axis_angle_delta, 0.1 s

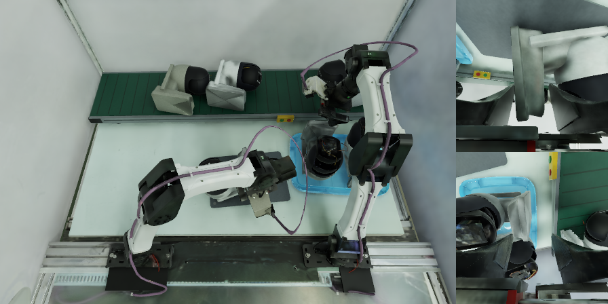R 416 -308 197, 16 33 -93, 99 -10 13, 76. L 252 -35 111, 42 9 -90, -32 95 -6, 67. Camera -175 8 951, 51 2 -86, 1 -100 -2

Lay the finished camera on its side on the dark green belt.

right position: 0.0 0.0 0.0; gripper: 7.6
left position: 0.3 -0.1 0.1; rotation: -0.89 0.32 0.31 1.1; gripper: 6.2
